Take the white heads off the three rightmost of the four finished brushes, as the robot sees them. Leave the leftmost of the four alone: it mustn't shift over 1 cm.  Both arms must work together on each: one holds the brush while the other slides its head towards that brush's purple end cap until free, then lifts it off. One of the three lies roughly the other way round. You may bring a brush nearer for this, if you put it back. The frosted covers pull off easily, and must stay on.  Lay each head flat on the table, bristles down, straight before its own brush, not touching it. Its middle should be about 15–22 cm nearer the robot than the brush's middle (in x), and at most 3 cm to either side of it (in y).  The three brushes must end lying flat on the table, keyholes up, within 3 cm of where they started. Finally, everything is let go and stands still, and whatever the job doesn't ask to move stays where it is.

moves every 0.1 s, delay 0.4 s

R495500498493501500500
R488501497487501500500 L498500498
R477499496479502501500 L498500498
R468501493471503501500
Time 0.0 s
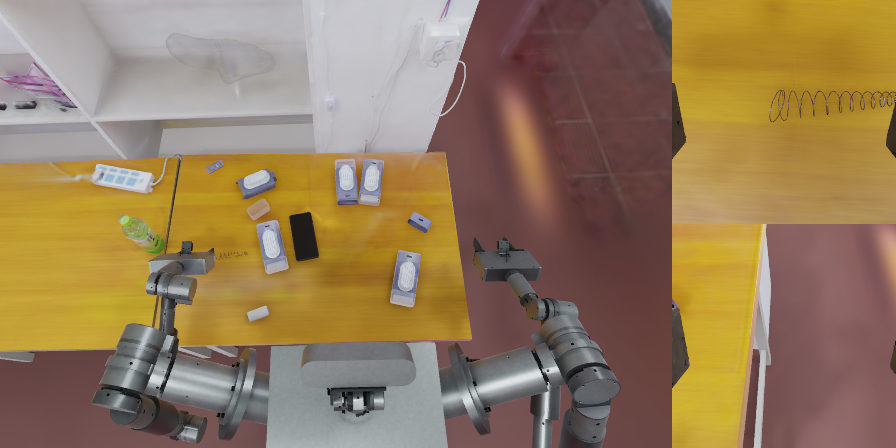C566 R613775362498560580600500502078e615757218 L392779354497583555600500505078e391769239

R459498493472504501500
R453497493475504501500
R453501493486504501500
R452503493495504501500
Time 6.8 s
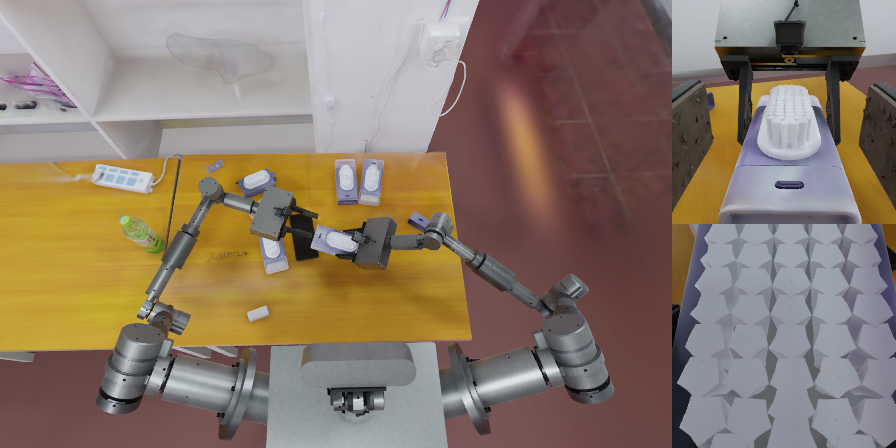C566 R501783362424561521528501596074e639759309 L481762369596513474473501404056e375758305

L522515492499501500500
L530521489
L531517488499501501488
L529513489499500501488
L520508493
L511503496
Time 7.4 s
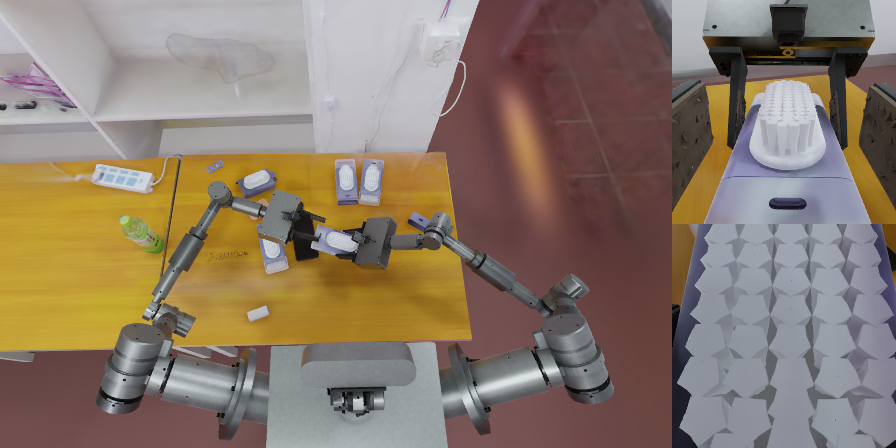C566 R501783362424561521528501596074e639759309 L488767367595513473473500404056e378760304

L505502499499500500470
L501501500499500500470
L500499499500500499483
L500500499500500500483
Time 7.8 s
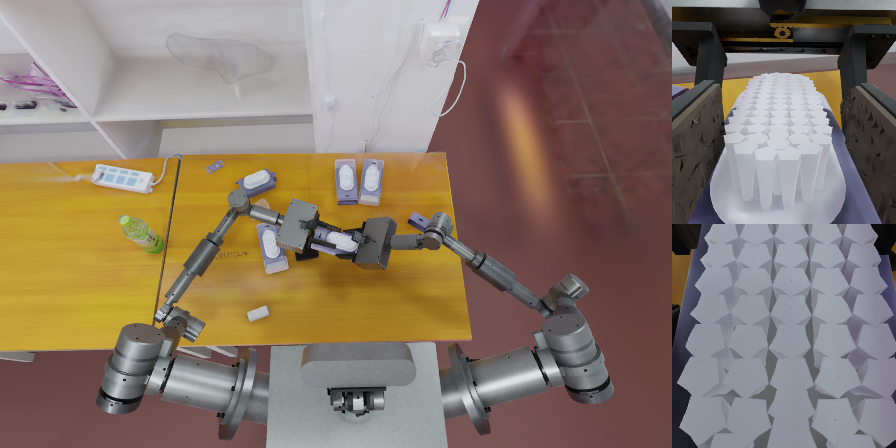C566 R501783362424561521528501596074e639759309 L499773362595514472472499404046e384762303

L500500500500501500483
L496499501
L492498502
L491499502
L492499503
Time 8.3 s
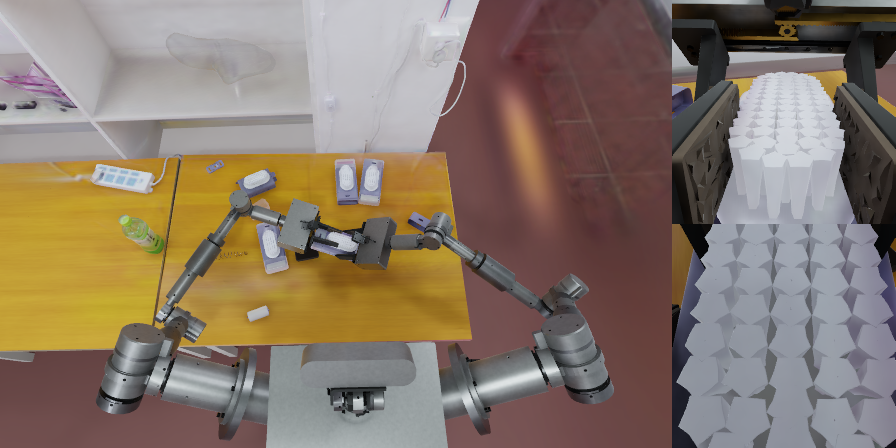C566 R501783362424561521528501596074e639759310 L500773363595514472472499404033e385762303

L493499502
L492500502
L497499502
L505496498
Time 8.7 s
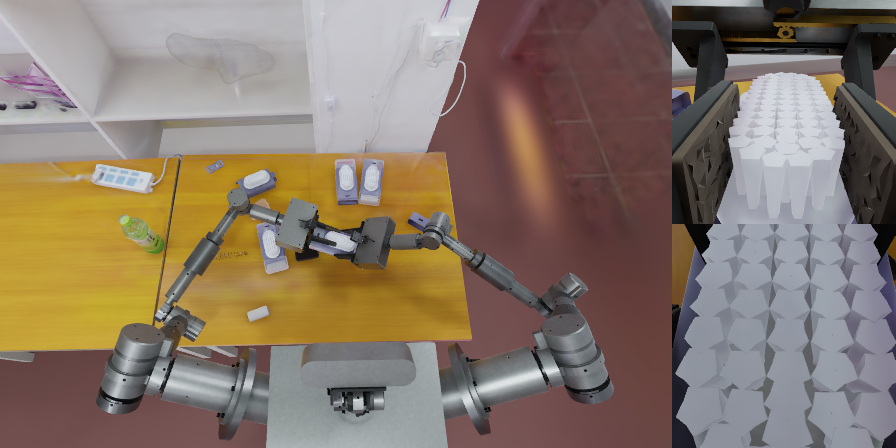C566 R500782362423560521527501596074e639759310 L498771363595512471471499404033e384762304

L505493498
L504492499
L502495500
hold
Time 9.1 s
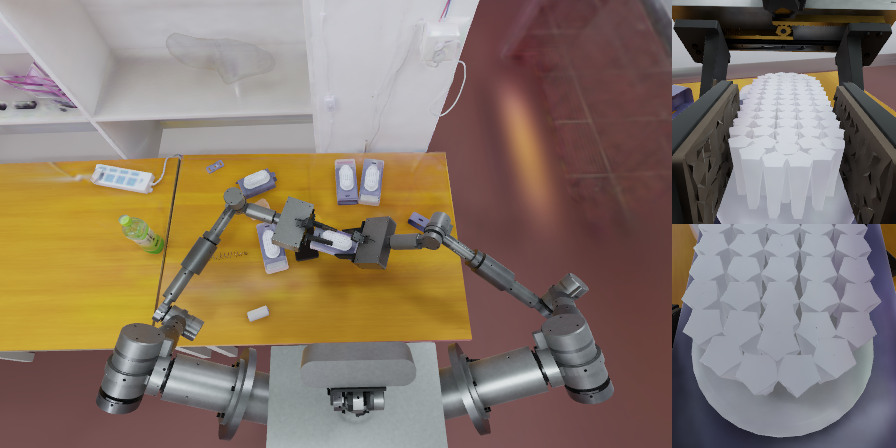C566 R501782362423561521527501596074e639759310 L496772364595513472472498404033e383762304

hold
hold
hold
R503501499500500500507 L497499501499499500507
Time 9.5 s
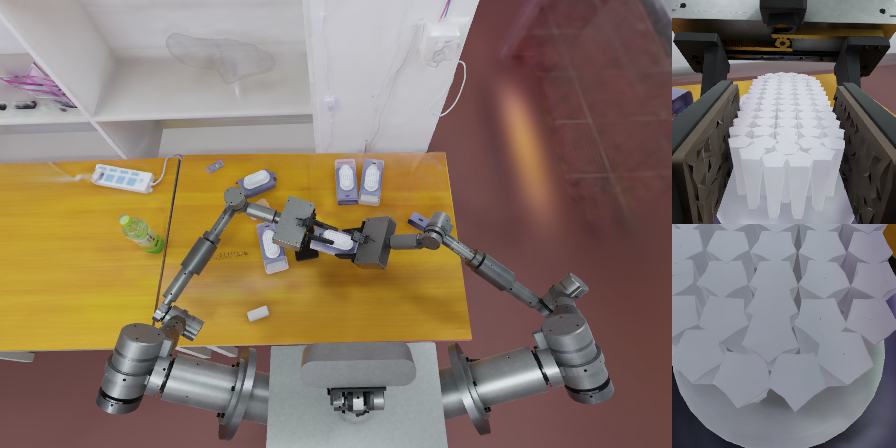C566 R501783363423561521527501596074e639759310 L496770363595514472472498404033e383762304

R507503497 L493498502498499501500
R515507495 L486497505495499502500
R521510493500501500500 L479496507493499502500
R527510491499508498500 L479495507489498504500
R531508489498515497500 L480496506485497505500
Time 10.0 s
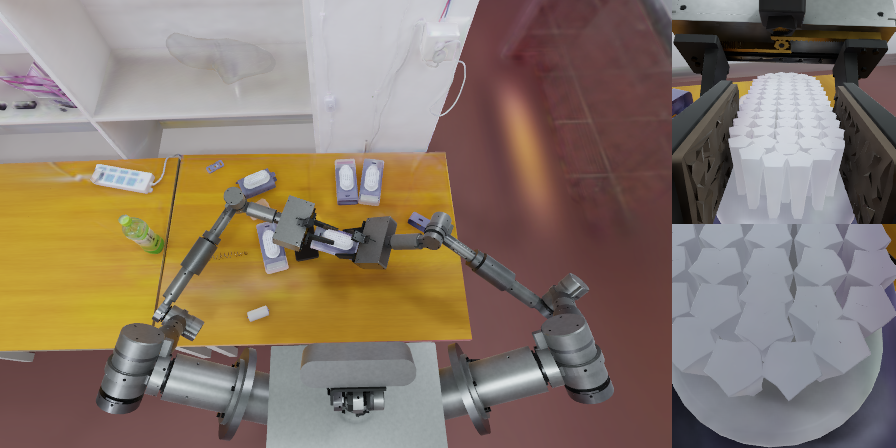C566 R502783362423561521527500596075e641759308 L496769364595514472472497404034e382761304

R534505487497524495500 L486499502482496506500
R534503486497531494500 L492502499479496508500
R533501486497534495500 L497503497478495509500
R534501484496535496500 L500504495477494509500
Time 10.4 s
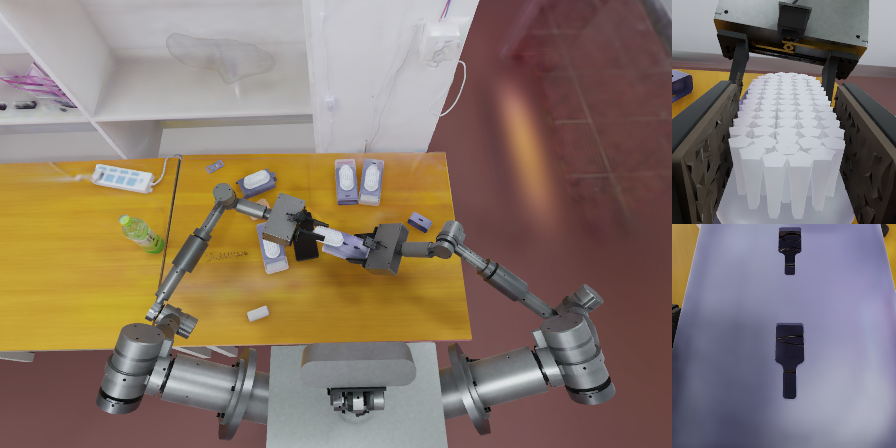C566 R513787359428563529538501592075e645761297 L487767366595514473476479405034e378760304

R534502483496535498500 L500505493477494508500
R533503484497536499500 L500506492476494508500
R532505483499536499500 L501506491476494509500
R532506482500536500500 L502506490477493509500
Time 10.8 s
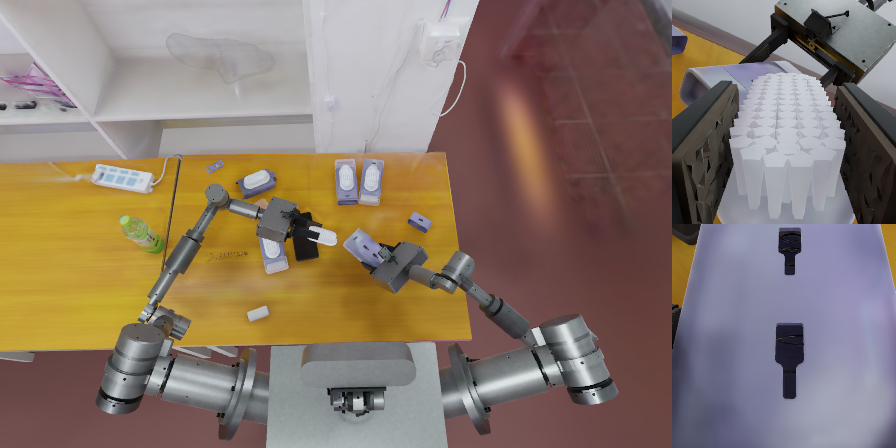C566 R527788354452569554574500567075e640768277 L485767366596516475486449415034e375759302

R529511484500532501500 L502507489476493508500e496504486
R526516486501528500500 L502508488476493507500e497504486
R518524490501519500500 L504507488476493507500
R510530494501511500500 L505507487476493508500
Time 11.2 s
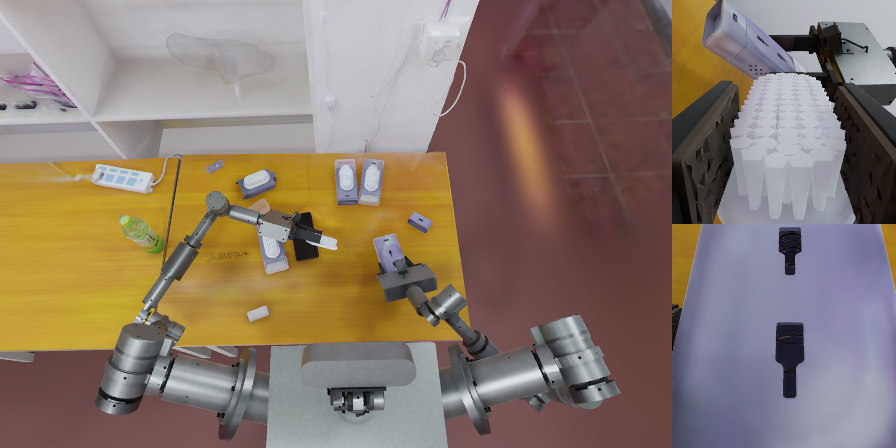C566 R543789348488572569598499518075e623772253 L486769362596518478502420440034e371760299

R505529497500505500500 L505507486477493508500
R501525499 L506508485476492507500
R500515500 L507509485476492507500e499505485
R500507500 L508509484476492507500e500505485
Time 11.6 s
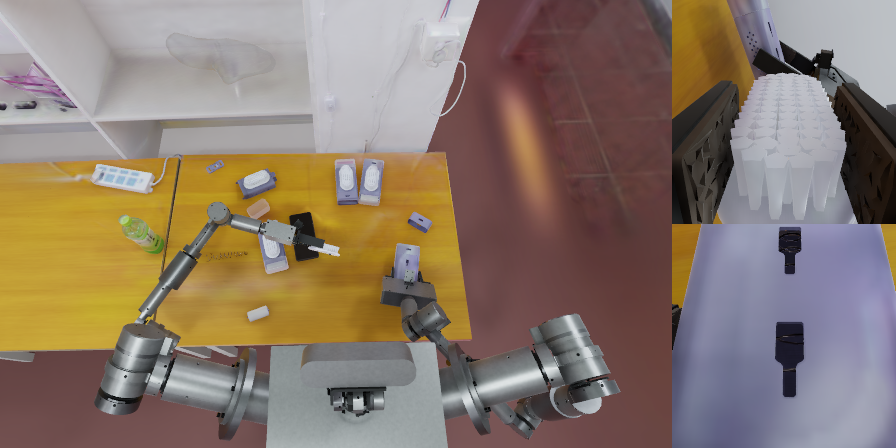C566 R552799344514570570598500480075e613770240 L487773357596521481518404481034e369761293

R500503500500501500514 L510508484476492506500
L511509483477492506500
L512509482476491506500
L513509481476491506500
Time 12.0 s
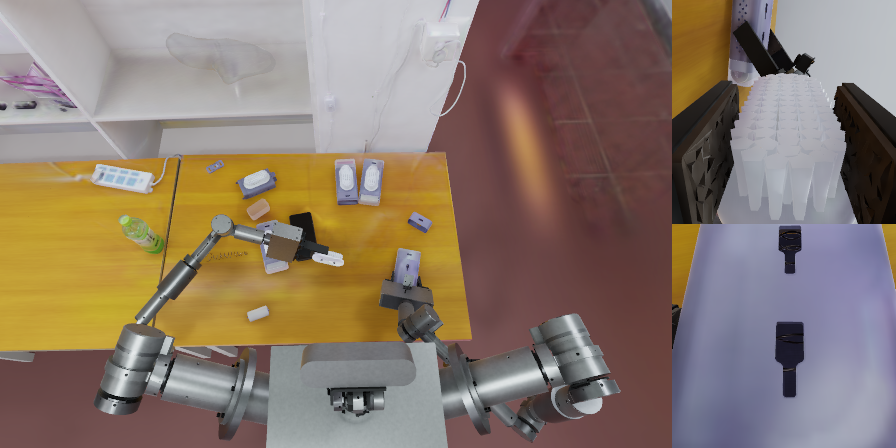C566 R553806343515571569598500479075e614770239 L490776351596525484527405515034e367761288

R500494499 L515509481476492506500
R500488500 L516509481476491506500
R500476502 L518510481477491505500e508507485
R499467504 L520510480477491505500e512509484
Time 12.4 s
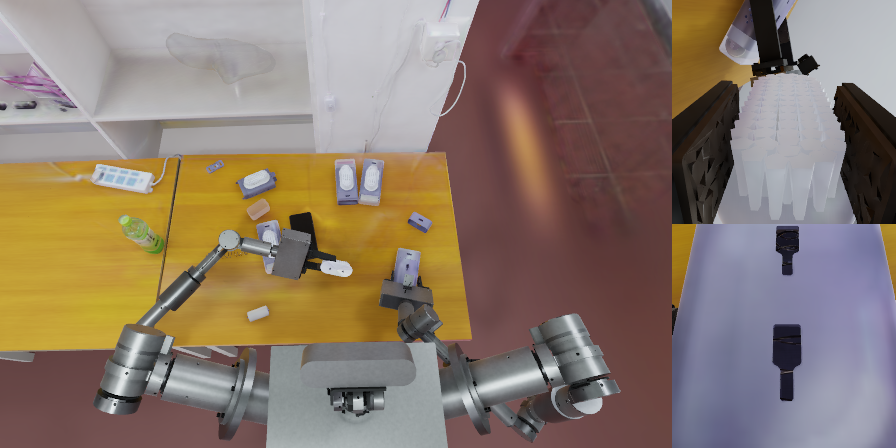C566 R553806344515570570598500479078e614770239 L496779344596526487529421554034e366762283

R498468516 L523509478476490505500
R497471528500499500500 L524509478476490505500
R494481544 L525510478478491504500
R493491555500498500500 L527510478480492504500
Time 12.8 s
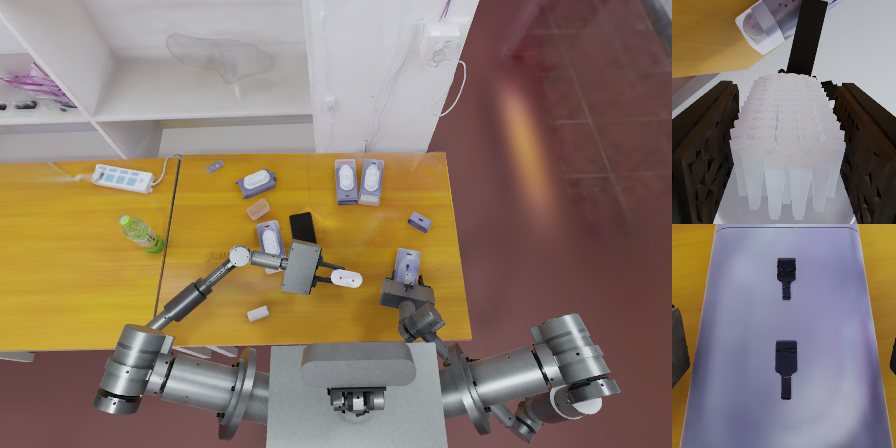C566 R553798343515571569598500479078e610770240 L504784335595531490524453585034e368764278

R490496561 L530510476485493503500
R489497564 L532509476490495503500e528511478
R486497564501498501500e484501557 L535509476493496502500e532510478
R484498564e489497560 L537509476497497501500
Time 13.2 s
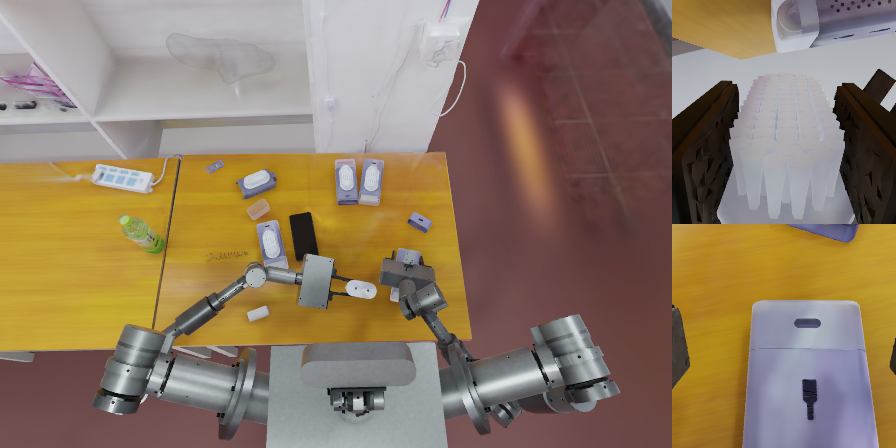C566 R551789361515571569598499480078e600773252 L515789326594533492512488599034e375767272

R482497565500498500500 L539510474499498502500
R480497565 L541510474500498502500
R476497564500498500500 L539508477
R475496564 L535507480500499501500e534502479
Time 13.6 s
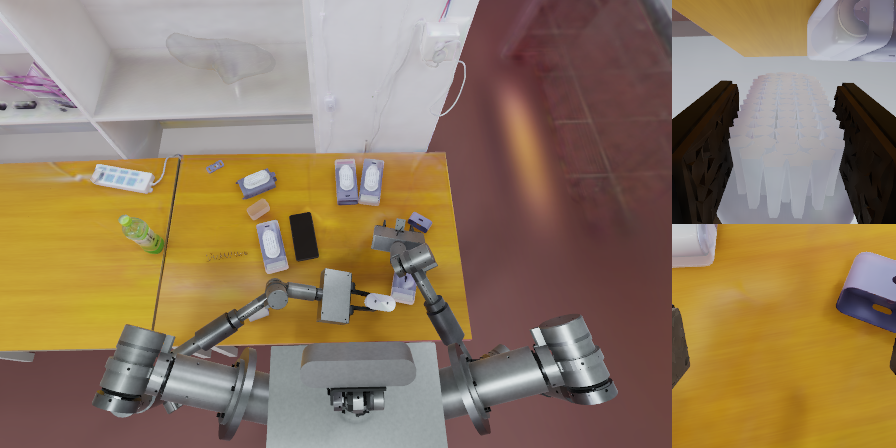C566 R545789388512571569598501482078e590773274 L530793316593535495506499600034e387771265

R477496557501498500500 L525504486e525500483
R479496550 L516502491
R485497534 L507501495
R491498520 L502500499
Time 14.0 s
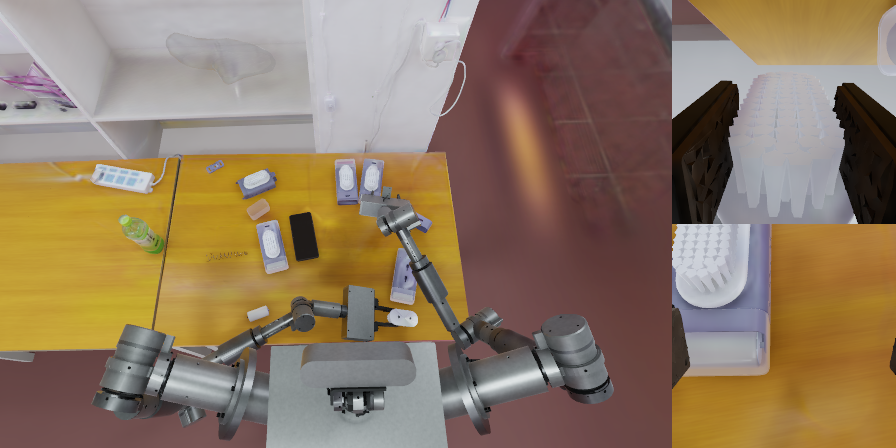C566 R535790416511572569599500484078e582767296 L547797307593538498503498600034e399773259

R495499510 L500500500
R498499503 Le497500504
Le497500504
hold
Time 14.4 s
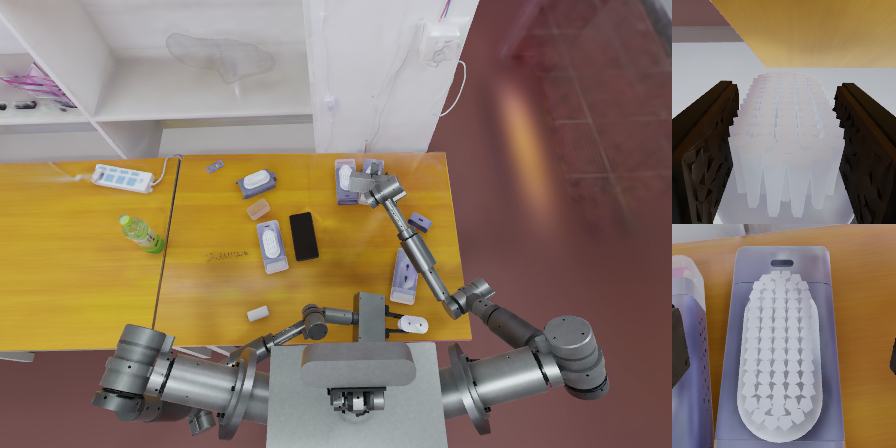C566 R528788431510571570599500486078e577760310 L551798303592538497504499600034e405773256

hold
hold
R501502500 L500504499
R501505501 L500508498
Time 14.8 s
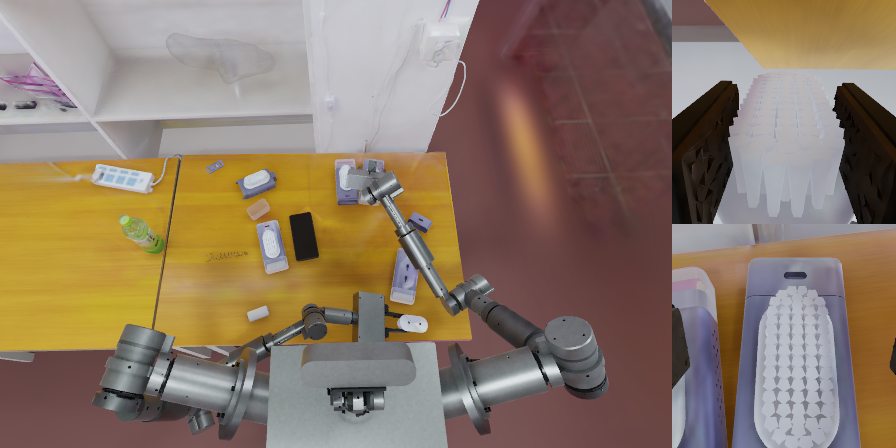C566 R527788432510571570599500486078e576758312 L551798304592538497503500600034e404773256

R501510503 L499513496
R502513503 L499518495
R503514503 L499515496
R503515504 L499510496
R502511503 L500504498500499500539
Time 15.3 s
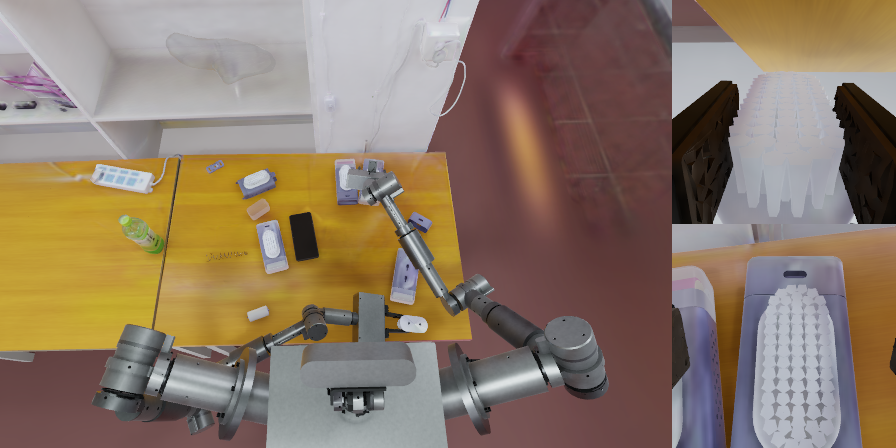C566 R527790433510570570599501486078e577758312 L551801303593538498503499600034e404773256

R501507502 L500501500500499500539
R501503501 L500500500500500500520e497500507
Le497500508
hold
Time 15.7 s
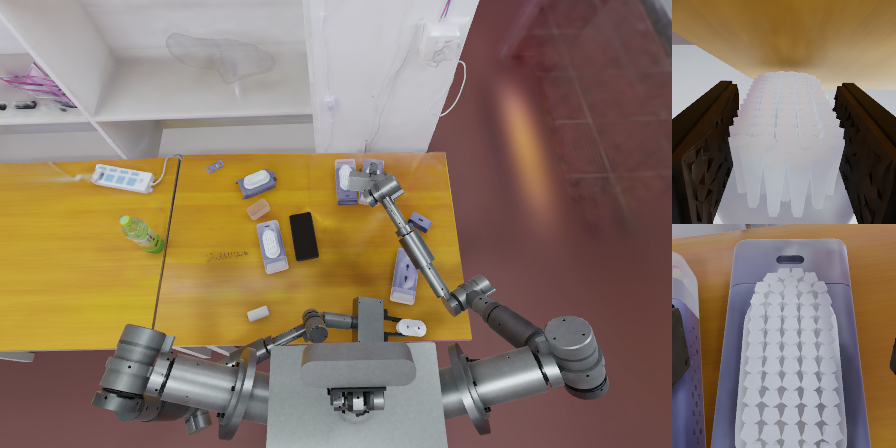C566 R528796434510571570599500486078e577759312 L551805302593538498503499600052e403773256

hold
hold
hold
R499503499 L498496501
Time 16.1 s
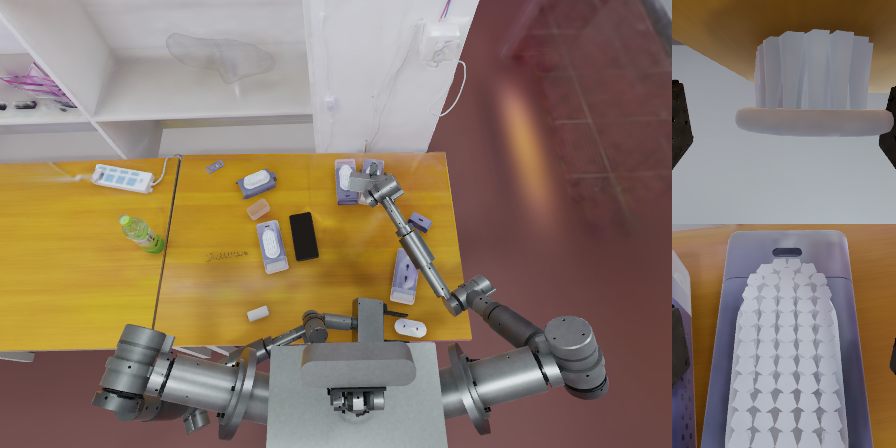C566 R528796435510571570599500486078e578759312 L551806302592538498503499600072e402773257

R499506498 L496492501
R499511499 L490483505500502500500
R500515500 L485477509500503500500
R500516500 L477474519501503499500
R500517500 L469473526503504498500
R501513500 L463476534509506497500
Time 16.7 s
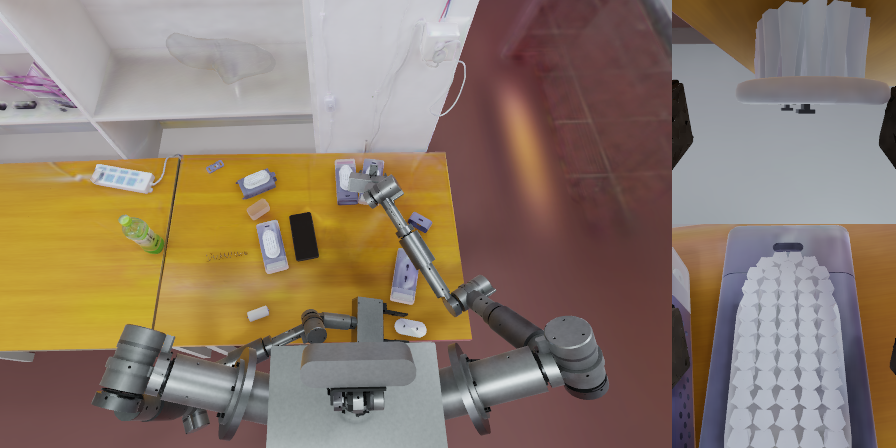C566 R528799435510571570599501486078e578759311 L549802301592538496505499600072e399773259

R501509500 L460479540515508496500e467492535
R500505500500500500477 L460479541523511495500e468489535
R500501500500500500477 L462480539529513494500
R500500500500500500481 L463481539533513493483
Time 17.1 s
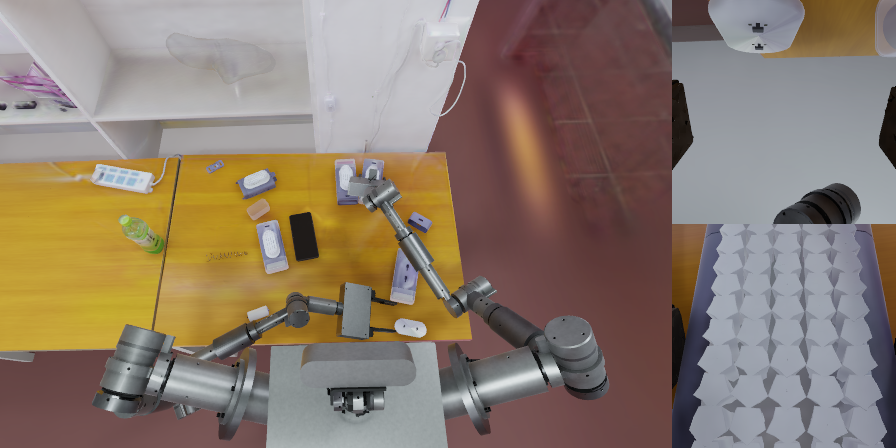C566 R528806435510571570599501486078e578760311 L536790311593535492511493599072e389771268

R500500499500500500481 L463482538535514492483
R501493499500500500481 L465484536535514492494
R501487500 L466483535535513492500e492494511
R502474498500499500490 L468484533536513491500e497497508
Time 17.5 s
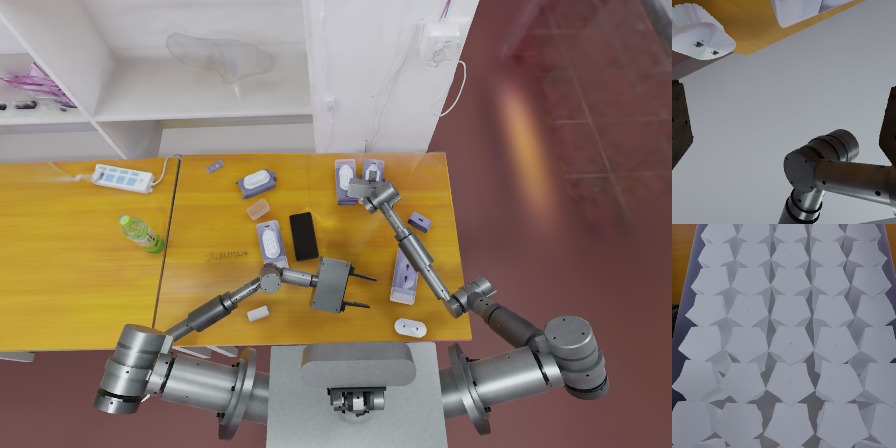C566 R528806435510571570599501486074e578760311 L519781328594531489526450582061e376766281

R503463496500498500490 L470485531536513490500
R496462486501491500490 L472485530535512490500
R490467475502484500490 L473486529535511490500
R483480461502477502490 L474487526536511490500
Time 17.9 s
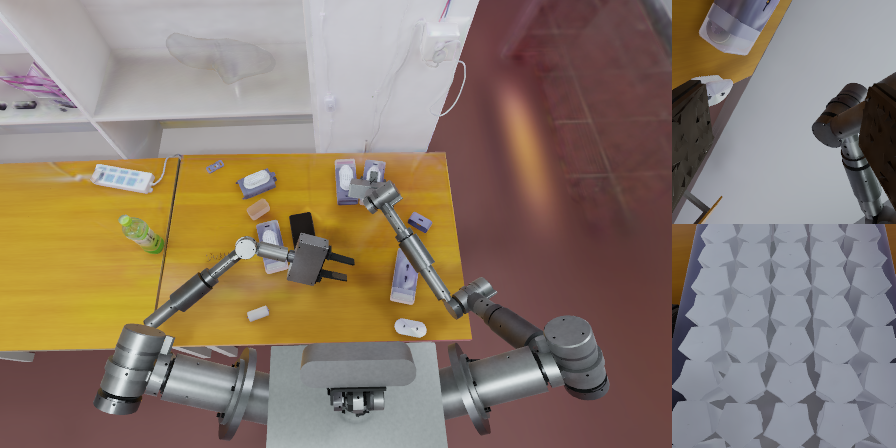C566 R529802433510572569599500486074e579761309 L504775343595527485531411535056e370762288

R477492449502471502490 L476488525536511490500
R475496444503468502490 L478489523536511489500e512502511
R475498442503467502490 L480489522536511488500e514503510
R475498442502468502490 L483490520536510488500
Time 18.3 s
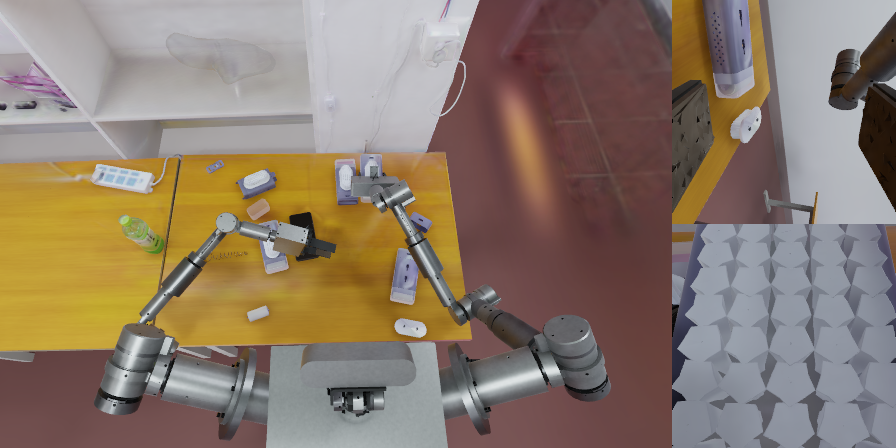C566 R524787423492569572600502509074e586765303 L491769355596523482518405476056e370761293

R474498442502467501490 L484491518536509488500
R473496442503467501490 L487493514535509487500
R474496442503467502490 L489495512535509487500
R477496448503470502490 L495496508530507489500
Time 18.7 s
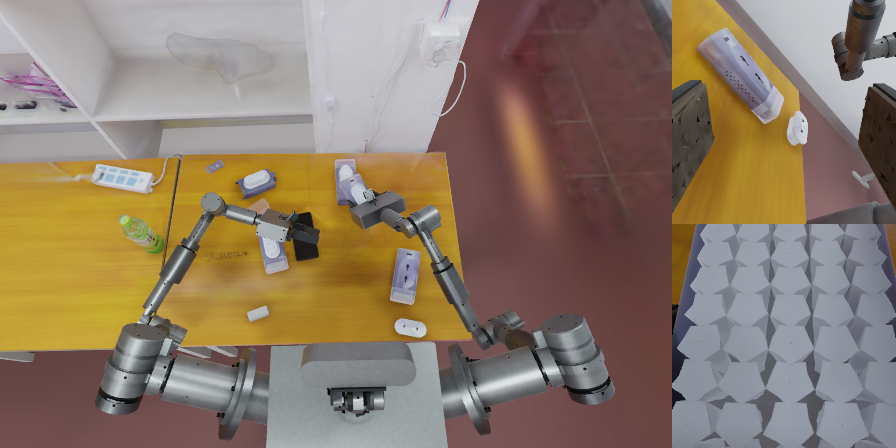C566 R515786401460566563586503551074e601772291 L483766363596520478499428431056e373761297

R480496455502474501490e515497506 L501497505525506491500
R486498469501482501490e506498504 L507500501516504494500e515504502
R491498481501489501490 L511501498508502497500e514506499
R495499491501495500490 L511500497504501498500
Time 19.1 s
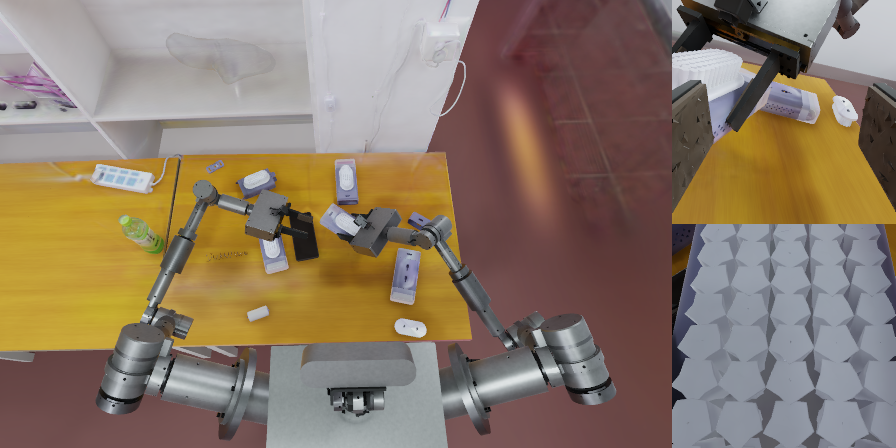C566 R504784376432562538550502586074e616772290 L477763369596515475479477405056e376761302

R499499498 L508500498
L504500499
L501500500
hold
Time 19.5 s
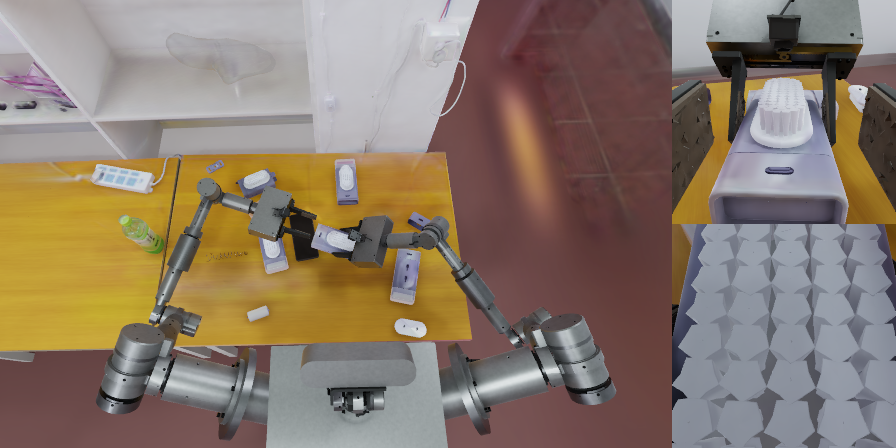C566 R498783363424561522528501596074e620771292 L480763368595514473472499404056e381762303

hold
L506504499
L511507497
L522512493
L531518489
L531516489499501501488
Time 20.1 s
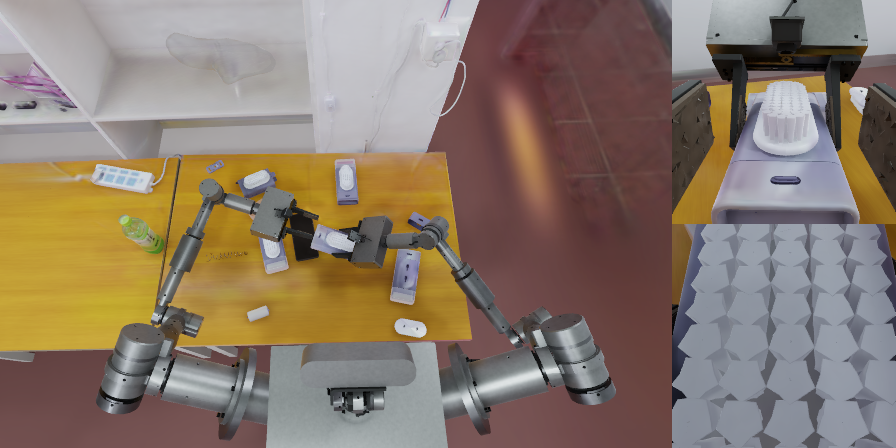C566 R498783363424561521528501596074e620771292 L482763368595513473473500404056e383763303

L528512491499501501488
L519507493
L511503496
L505502499500500500471
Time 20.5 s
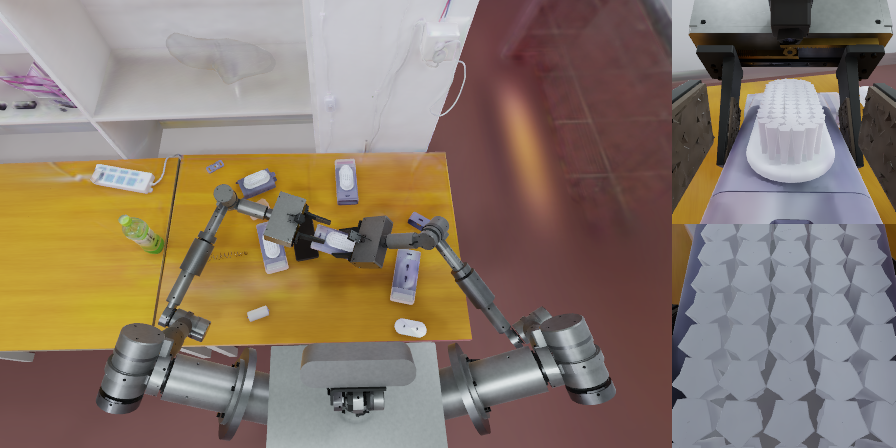C566 R498783363424561521528501596074e620771292 L492768366595513473473500404052e387764302

L501500500500500500471e504502497
L500499500500500500483e503502497
L500499499500500500484
L500500499500500500484
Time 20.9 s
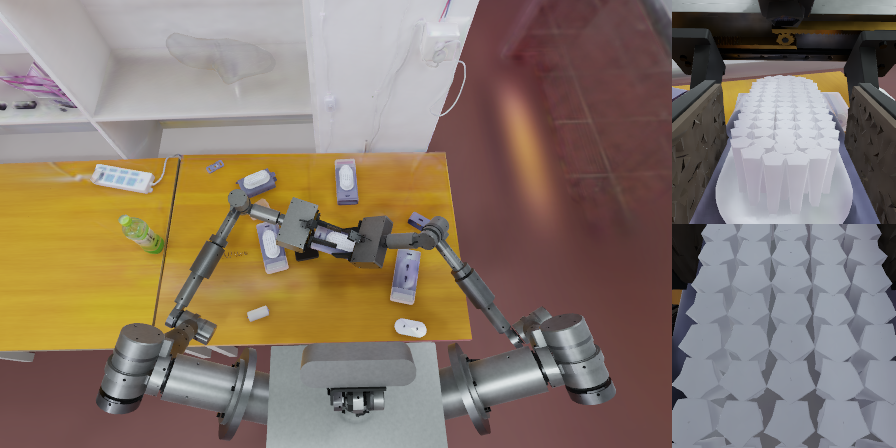C566 R498783363424561521528501596074e620771292 L499772363595514472472499404039e391765301

L496500501
L492499503
L492499502
L492498503
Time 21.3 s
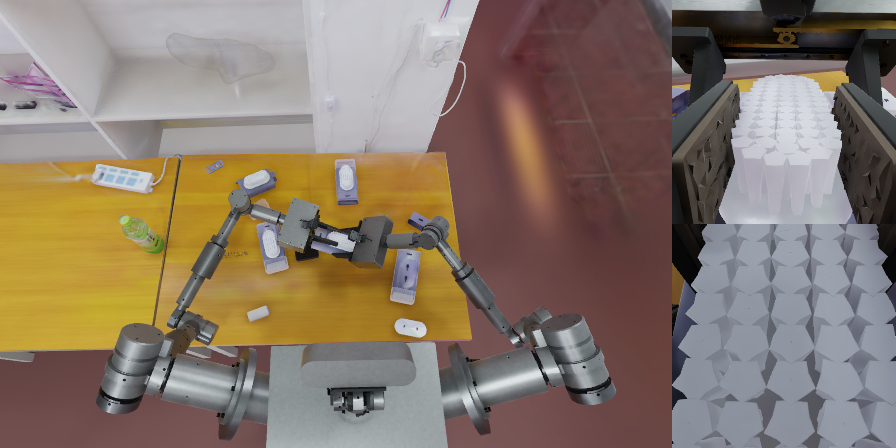C566 R498783363424561521528501596074e620771292 L499772363595514472472499404033e392766301

L492498502
L492499502
L498498501
L505496498
L505494499
